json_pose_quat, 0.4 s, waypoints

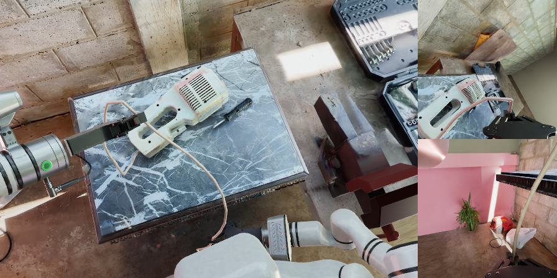R 152 3 -130, 25 91 -35, 96 -27 -2, 5. L 365 64 253, 30 -84 -46, -40 -55 73, 5. Camera 111 23 810, 31 -10 -95, -31 -95 0
{"right": {"position": [0.152, 0.003, -0.130], "rotation": [0.351, -0.656, -0.492, -0.452], "gripper": 0.005}, "left": {"position": [0.365, 0.064, 0.253], "rotation": [0.462, 0.848, -0.108, 0.234], "gripper": 0.005}}

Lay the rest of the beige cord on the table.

{"right": {"position": [0.143, -0.014, -0.086], "rotation": [0.374, -0.666, -0.478, -0.433], "gripper": 0.000}, "left": {"position": [0.371, 0.070, 0.251], "rotation": [0.471, 0.855, -0.047, 0.213], "gripper": 0.000}}
